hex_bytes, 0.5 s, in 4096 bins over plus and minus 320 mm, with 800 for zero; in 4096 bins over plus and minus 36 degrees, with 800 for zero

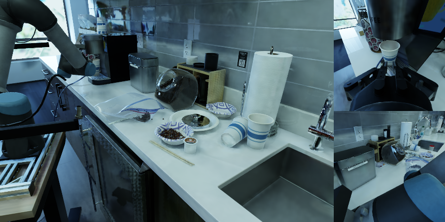R -540 318 1506, 8 50 86, 99 1 -10, 18. Camera 460, 0 40 92, 100 -1 0

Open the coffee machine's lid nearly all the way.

7FE7FF801800800800C8D
